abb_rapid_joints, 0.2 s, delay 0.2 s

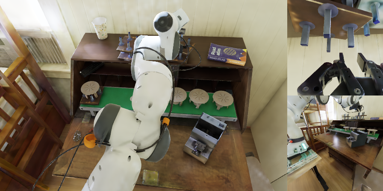R joints -45 50 34 -56 -32 153 8, 862 -388 386, 76 -27 -60, 33 94 -1, 34. Camera -18 -202 947, 64 -1 -77, -6 -100 -4
MoveAbsJ [-44.6,49.9,34.5,-56.0,-32.0,153.2,7.9], vmax, fine, tool0;
g_MoveTo 33.9;

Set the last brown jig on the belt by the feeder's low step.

MoveAbsJ [-52.5,34.5,37.8,-74.0,-22.7,149.2,18.7], vmax, fine, tool0;
